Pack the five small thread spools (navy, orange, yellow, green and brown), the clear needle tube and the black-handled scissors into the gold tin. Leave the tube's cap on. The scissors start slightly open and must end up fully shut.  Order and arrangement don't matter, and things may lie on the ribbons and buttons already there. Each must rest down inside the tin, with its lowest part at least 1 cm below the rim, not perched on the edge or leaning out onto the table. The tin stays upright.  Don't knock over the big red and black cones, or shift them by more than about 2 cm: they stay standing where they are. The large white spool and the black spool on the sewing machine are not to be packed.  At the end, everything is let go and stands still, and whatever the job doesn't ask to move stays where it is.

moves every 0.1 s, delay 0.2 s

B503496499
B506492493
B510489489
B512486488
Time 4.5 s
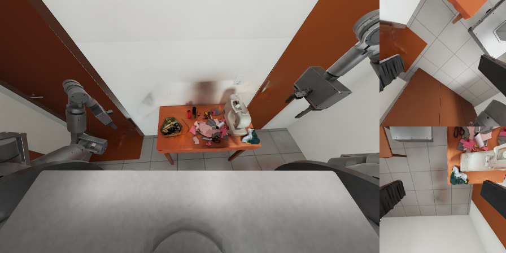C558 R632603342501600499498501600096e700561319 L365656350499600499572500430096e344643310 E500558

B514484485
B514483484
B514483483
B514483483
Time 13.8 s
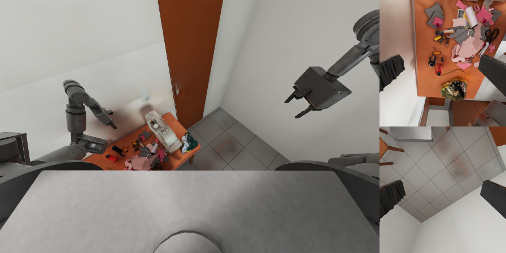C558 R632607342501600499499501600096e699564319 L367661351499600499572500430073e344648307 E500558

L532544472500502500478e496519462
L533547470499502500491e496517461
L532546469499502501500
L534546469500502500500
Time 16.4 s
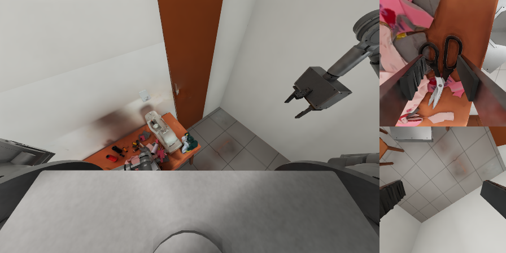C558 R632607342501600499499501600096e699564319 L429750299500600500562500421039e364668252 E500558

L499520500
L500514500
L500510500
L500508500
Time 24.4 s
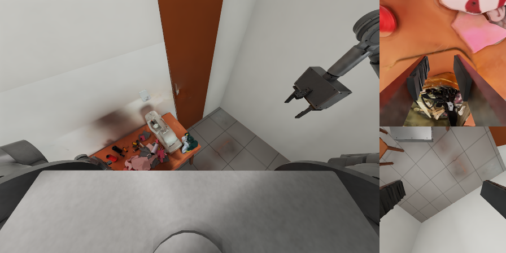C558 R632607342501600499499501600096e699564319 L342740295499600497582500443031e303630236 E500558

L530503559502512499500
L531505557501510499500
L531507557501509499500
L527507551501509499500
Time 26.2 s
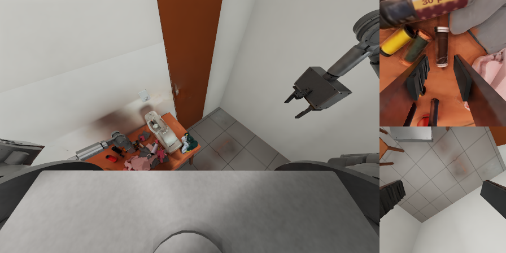C558 R632607342501600499499501600096e699564319 L365756340500600500563500422031e327653273 E500558

L500510500
L500508500
L500504500500500500494
L500501500500500500494
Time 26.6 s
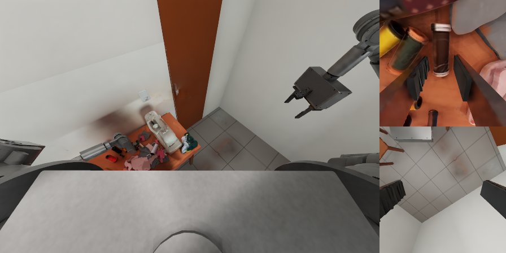C558 R632607342501600499499501600096e699564319 L365761340500600500563500422031e330655273 E500558

L500501500500500500488
L500500500500500500488
L500500500500500500489
L500500500500500500490
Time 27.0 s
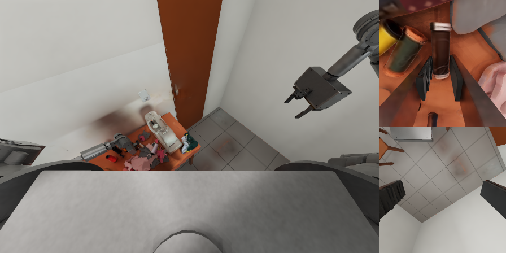C558 R632607342501600499499501600096e699564319 L365761339500600500563500422019e330655273 E500558

L500500500500500500491
L500500500500500500494
L500485500500500500494
L500471500500500500504
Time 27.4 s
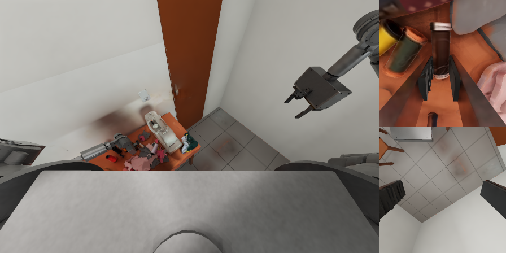C558 R632607342501600499499501600096e699564319 L365761339500600500563500422018e329654273 E500558

L494458493
L489449486
L477465471500497500500
L468482458500495500500
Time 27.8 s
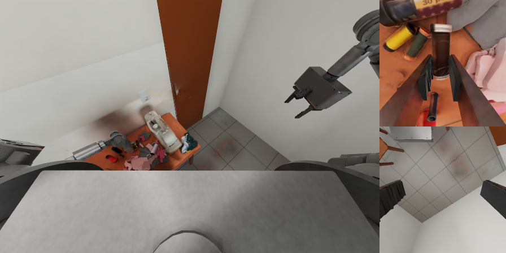C558 R632607342501600499499501600096e699564319 L364744337500600500563500422018e321649268 E500558

L463493450499495501500
L463499449499496501500
L463501449500496500500
L462501449500496500500
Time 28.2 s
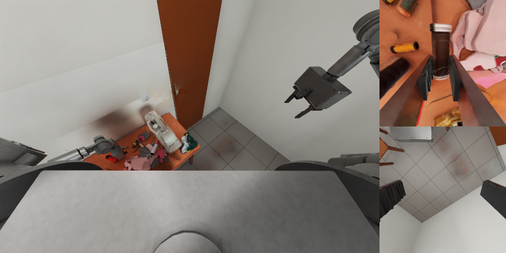C558 R632607342501600499499501600096e699564319 L350739318500600500568500427018e307638254 E500558

L462501447499496501500
L462501448499495501500e484467459
L462501448499495500500e488467459
L463501447499495500500
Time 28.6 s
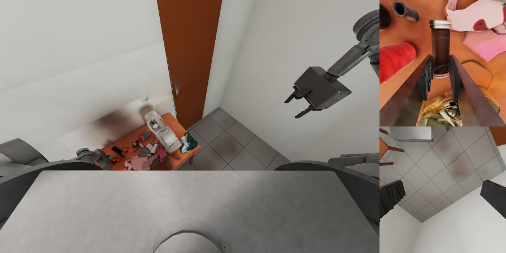C558 R632607342501600499499501600096e699564319 L334739297500600501573501431018e297623237 E500558

L463501447499496501500
L463501448499496501500
L463501448499495500500
L463501447499495500500
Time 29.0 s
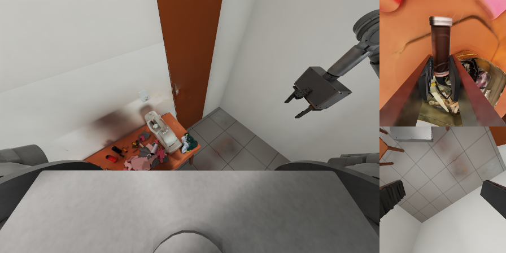C558 R632607342501600499499501600096e699564319 L319740276500600501577501436018e294609221 E500558

L463500448499495501500
L463500449499495501500e507477471
L468500455499496500500e507482476
L473500461499497500500
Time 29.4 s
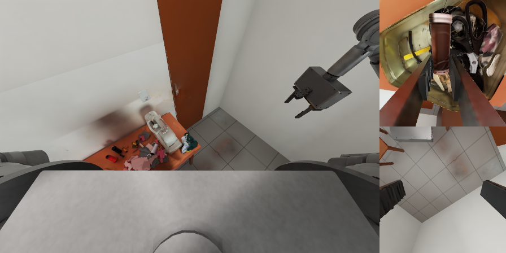C558 R632607342501600499499501600096e699564319 L303740254500600500581500442016e294597210 E500558

L481500472500498500504
L487500481500498500500
L493500491
L498499497500500500504e503501495
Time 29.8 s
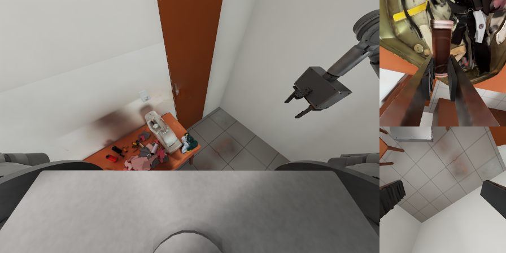C558 R632607342501600499499501600096e699564319 L295740242500600500583500445013e296592205 E500558

Le504502495
hold
L500500501500500500504
hold
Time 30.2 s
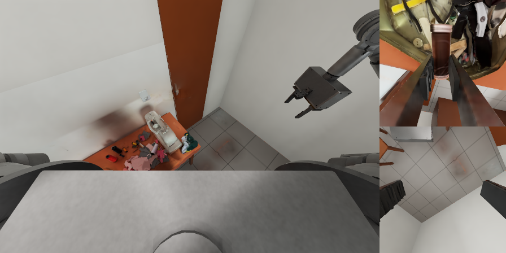C558 R632607342501600499499501600096e699564319 L294740241500600500583500445018e296592204 E500558

L500500500500500500504
hold
L500512500500499501500
L499524500
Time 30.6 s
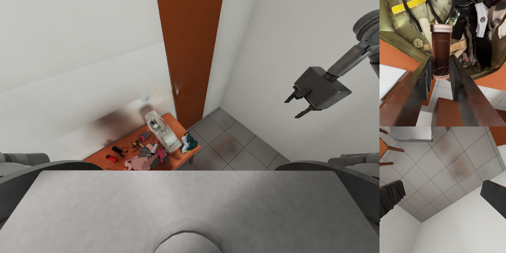C558 R632607342501600499499501600096e699564319 L295740241500600500583500445018e297594204 E500558

L501529501
L501530501
L501524501
L501517501
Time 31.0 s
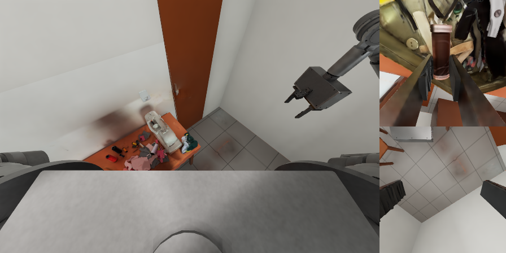C558 R632607342501600499499501600096e699564319 L294752241499600500584501446018e299602205 E500558

L500513501
L500511501
L500506500500500500514e505508498
L500502500500500500509e504504496
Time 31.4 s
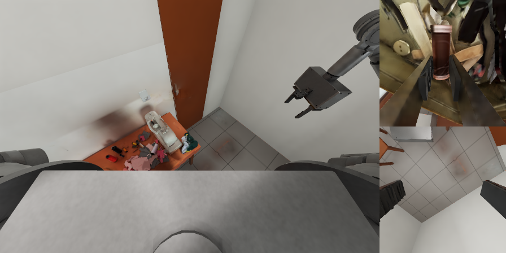C558 R632607342501600499499501600096e699564319 L294758241499600500584501446018e301608206 E500558

hold
hold
hold
hold
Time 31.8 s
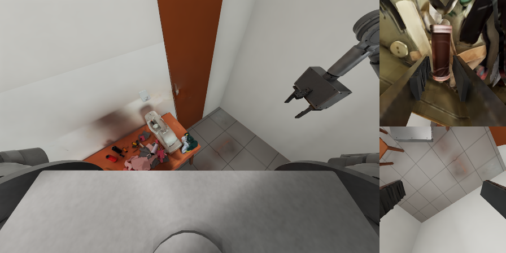C558 R632607342501600499499501600096e699564319 L294759241499600500584501446028e301607205 E500558

hold
L501485500
L501471501
L508460510499496500513
L516455521499493500513
L526471535500487500500
L533488544501482500500e521533489
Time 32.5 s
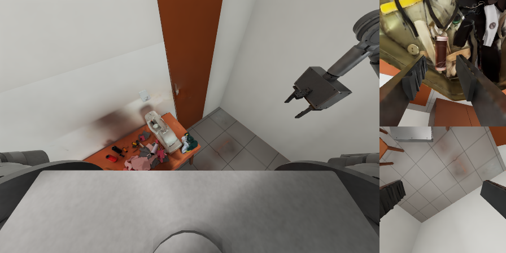C558 R632607342501600499499501600096e699564319 L300742248499600499588500453040e302605202 E500558

L537496551501481499500e525547496
L538499551501481499500
L538500552501482500500
L538500551501482500500
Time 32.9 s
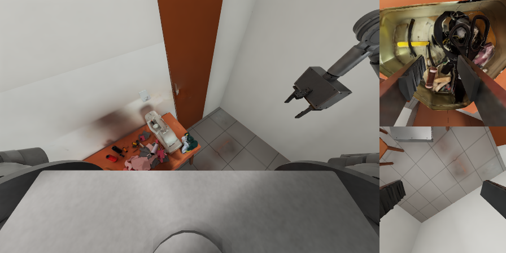C558 R632607342501600499499501600096e699564319 L312740265500600499597500477040e308616202 E500558

L538500552501482500500
L539500552501483499500
L539500552501483499500
L538500552501482500500
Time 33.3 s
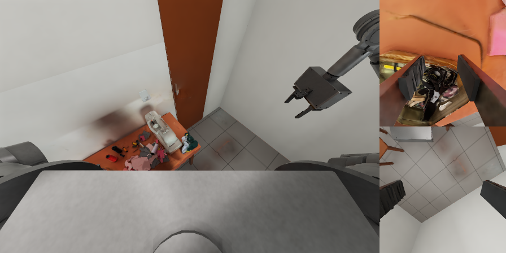C558 R632607342501600499499501600096e699564319 L328740286500600498600500504041e318636213 E500558

L538501552501482500500e539545539
L539501551501482500500e542541541
L540502552501482499500
L538502551501482499500
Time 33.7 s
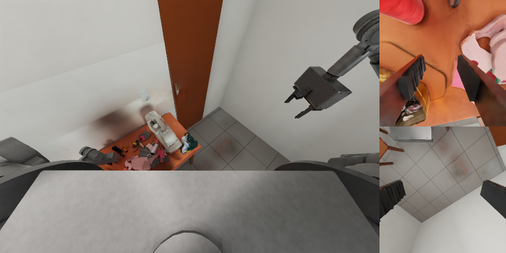C558 R632607342501600499499501600096e699564319 L344740307499600499595501532041e332654230 E500558

L538503551501482500500
L539504551501482500500
L539504550501482500500
L538504549500482499500
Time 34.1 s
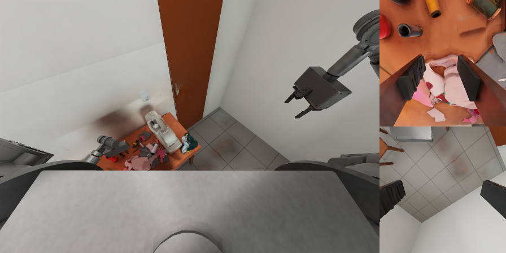C558 R632607342501600499499501600096e699564319 L360742329500600499583501556041e349665249 E500558

L533503543500485499500
L528503538501487500500
L520503527500491500500
L514501518500494500500
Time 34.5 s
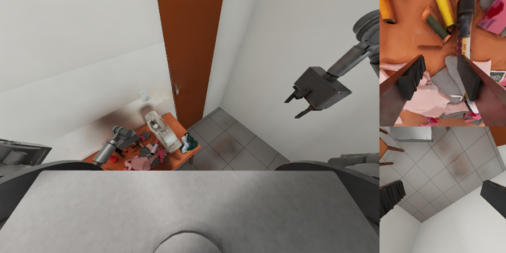C558 R632607342501600499499501600096e699564319 L373744347500600500567500575041e363669266 E500558

L507500509500497500500
L503500502
hold
hold
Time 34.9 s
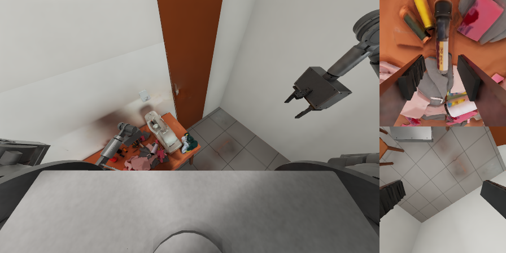C558 R632607342501600499499501600096e699564319 L377745352500600499563500578041e368668272 E500558

L500510500
L501521500501500500500
L501524499
L501524498
L500518499
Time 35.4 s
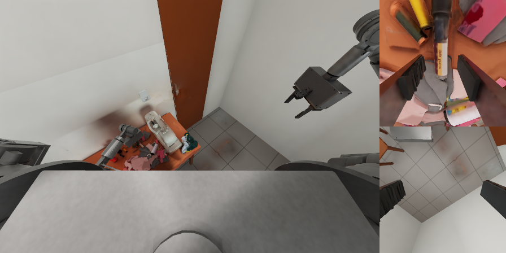C558 R632607342501600499499501600096e699564319 L377752352500600500563499578041e369669272 E500558

L500513500
L500510500
L500508500
L500505500500500501494
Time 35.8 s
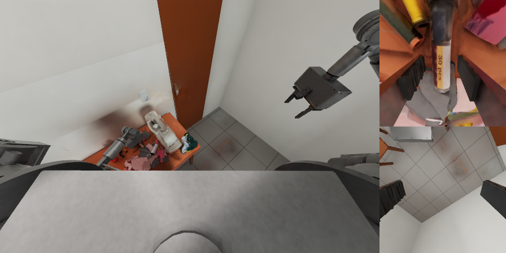C558 R632607342501600499499501600096e699564319 L377758352500600500563500578041e369669272 E500558

L500501500500500501494
L501500500500500500488
L501500500500500500488
L500500500500500500488
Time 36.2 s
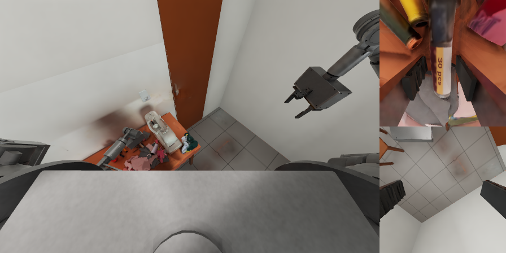C558 R632607342501600499499501600096e699564319 L377760351500600500563500578030e370669272 E500558

L500500500500500500488
L500500500500500500488
L500500500500500500494
L500485500500500500494
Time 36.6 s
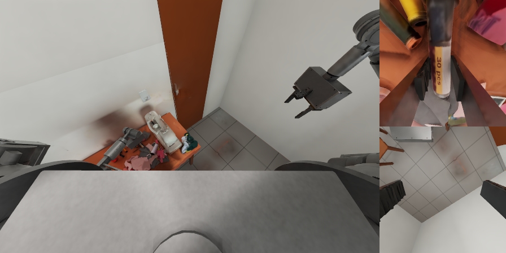C558 R632607342501600499499501600096e699564319 L377760351500600500563500578022e369669272 E500558

L500470500500500500494
L494458493501501500504
L489450485501503500500
L478465470500517500500
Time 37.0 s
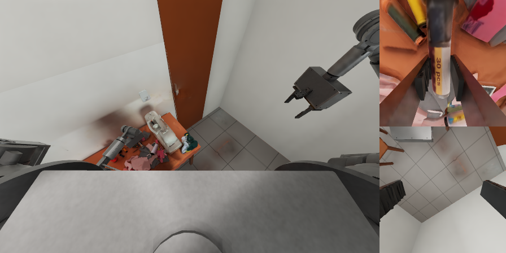C558 R632607342501600499499501600096e699564319 L376745349499600501564500577022e365668267 E500558

L469482457500530500500
L463493450500531500500
L462499449500529500500
L460501450499527501500
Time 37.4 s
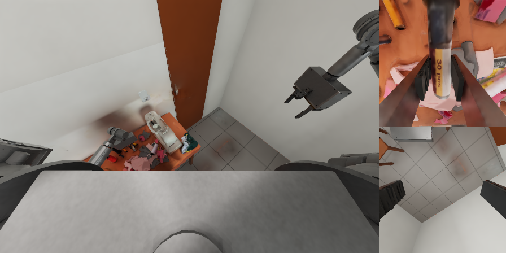C558 R632607342501600499499501600096e699564319 L365738334501600501587499550022e351666255 E500558

L459502451499526501500
L457501452500526501500
L455501453500527501500
L454502454499530501500
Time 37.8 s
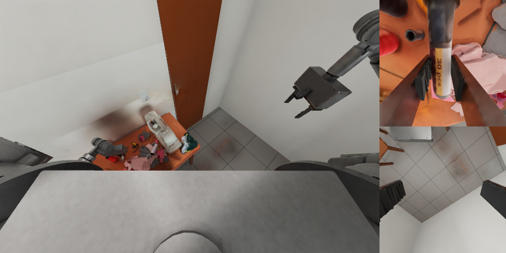C558 R632607342501600499499501600096e699564319 L349738314501600501599499511022e330654236 E500558

L454501455499532501500
L453501456499531501500
L451501456499530501500
L451501457499529501500
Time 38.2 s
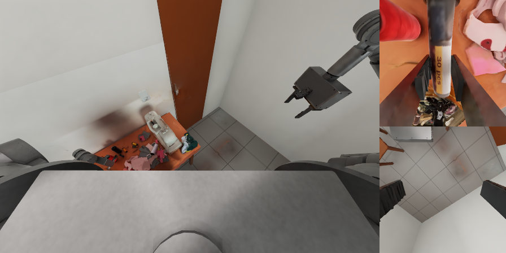C558 R632607342501600499499501600096e699564319 L327739294501600501591500459022e309632221 E500558

L451501457499529501500e474450485
L451501458499529501500e477452489
L451502458499528501500
L457501463499524501500
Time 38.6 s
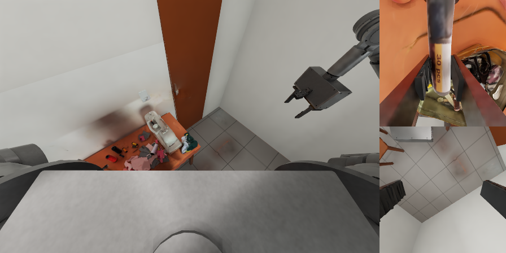C558 R632607342501600499499501600096e699564319 L310739278501600501568500427022e298613216 E500558

L463500468499521501500
L473500477500516500500
L481500483500510500500
L491500491499505500500e500497497
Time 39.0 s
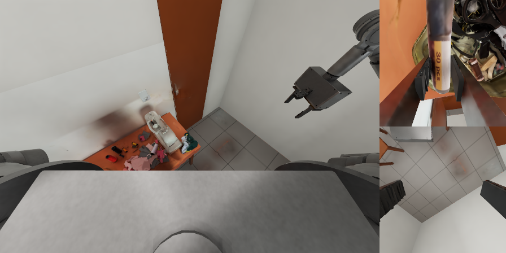C558 R632607342501600499499501600096e699564319 L295740266501600501542501409022e292600217 E500558

L498500497e503503495
hold
hold
hold
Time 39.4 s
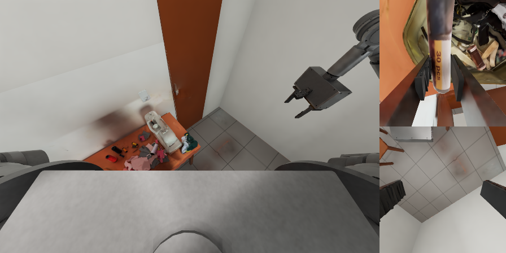C558 R632607342501600499499501600096e699564319 L292740263501600500538500407022e291598217 E500558

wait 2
L499512500500500501500
L499523501
L501528502
L501529501
L501522501
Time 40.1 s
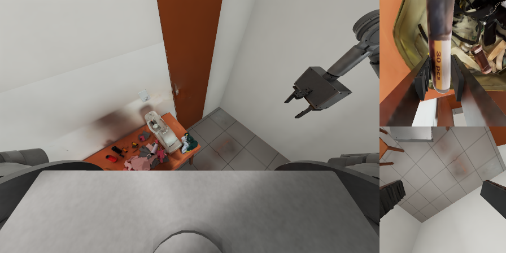C558 R632607342501600499499501600096e699564319 L292748263500600500538500407022e293604218 E500558

L501516501
L500512501e507513499
L500510501
L501506501500499500514
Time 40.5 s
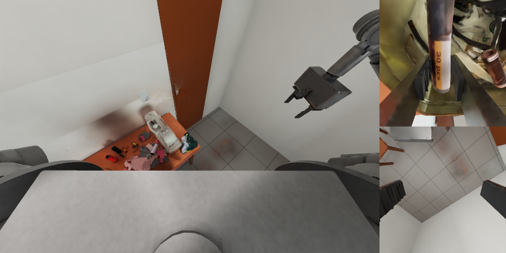C558 R632607342501600499499501600096e699564319 L292756263500600500537500407022e296611219 E500558

L501502500500500500509
hold
hold
hold
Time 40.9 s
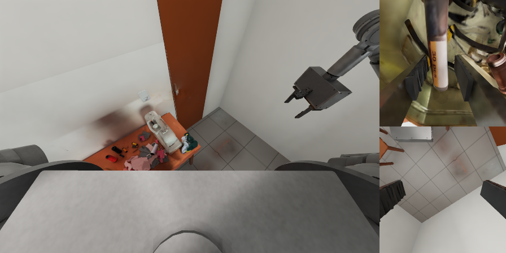C558 R632607342501600499499501600096e699564319 L292757264500600500538500407032e297613219 E500558

hold
L501483501
L502467501
L517460510500505501504
L533459519499510503500
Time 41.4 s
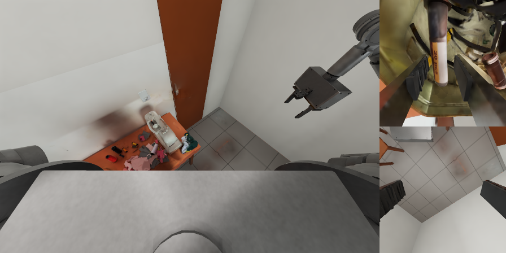C558 R632607342501600499499501600096e699564319 L293751264500600500538500407032e296610218 E500558

L546476527499514503500
L554493533500516503500
L556499538500517503500e511539518
L556500539500517503500
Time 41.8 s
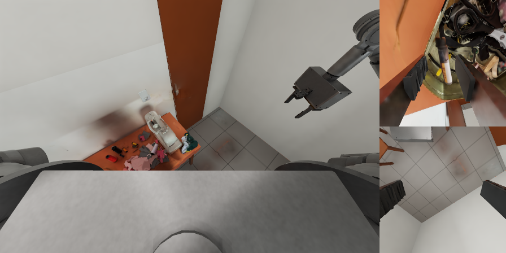C558 R632607342501600499499501600096e699564319 L311740275495600499518500402035e295610219 E500558

L550501547501517503500
L545502553501517503500
L536504559501518504500
L529505563502519504500
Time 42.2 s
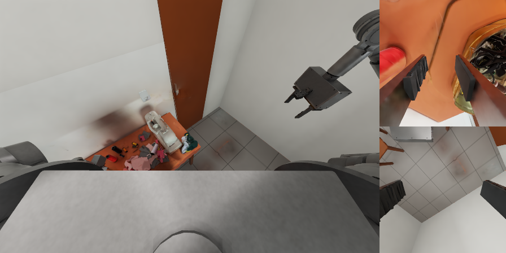C558 R632607342501600499499501600096e699564319 L333741296488599501489499401035e302629236 E500558

L520505567502519504500
L513505568502519504500
L507505562502516503500
L503505555502513502500
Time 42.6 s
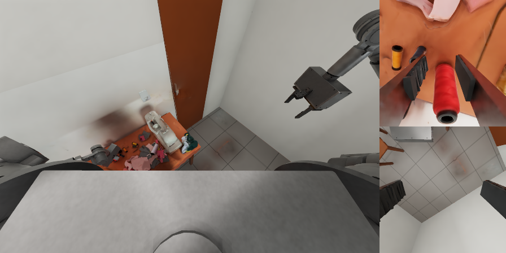C558 R632607342501600499499501600096e699564319 L340744320484598506463499407035e308640253 E500558

L501503540502509502500
L500502527501506501500
L500501513500503500500
L500499504
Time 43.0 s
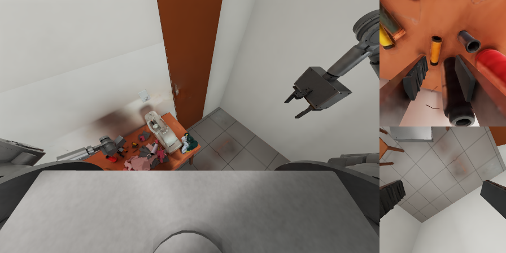C558 R632607342501600499499501600096e699564319 L341745337482598510450500414035e313644264 E500558

L500500500
hold
L501510500501501501500
L502520499501502501500
L502525498
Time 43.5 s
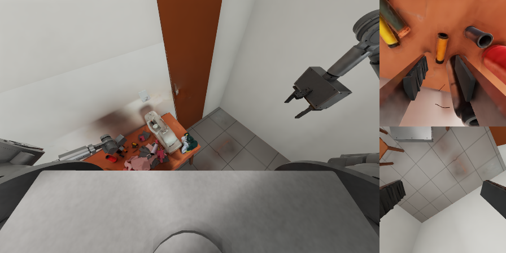C558 R632607342501600499499501600096e699564319 L341747338482598511449500414035e314645266 E500558

L501525499
L501518500
L500512500
L500510500
